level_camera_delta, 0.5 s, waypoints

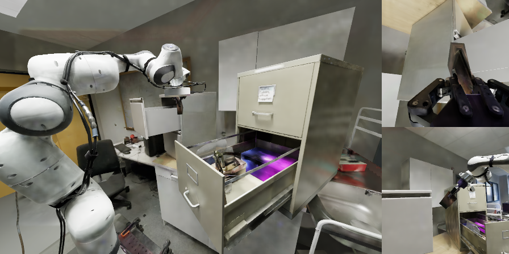R -82 19 830, -2 66 75, -100 0 -2, 21. Camera 639, -1 24 97, 100 5 0

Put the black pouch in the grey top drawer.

R355432622503446501479
